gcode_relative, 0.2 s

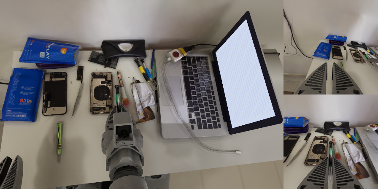R 517 -22 36, 74 1 -67, 2 -100 0, 8. L 387 240 95, 88 -8 -46, 1 -98 17, 17. Camera 369 -2 609, 32 -16 -93, -10 -99 13

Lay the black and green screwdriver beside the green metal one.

T1 G91 G1 X-3.0 Y0.2 Z9.1 A0.0 B0.0 C0.0 S0.0
T2 G91 G1 X0.0 Y0.0 Z0.0 A0.0 B0.0 C0.0 S17.8
